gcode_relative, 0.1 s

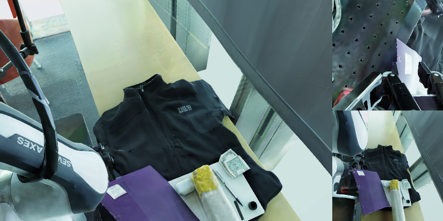R 304 -34 185, 25 49 -83, 69 51 51, 36. Camera 388 -301 862, 22 55 -81, 93 -37 0

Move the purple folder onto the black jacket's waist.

G91 G1 X0.0 Y0.0 Z0.0 A0.1 B-0.1 C-0.1 S36.5
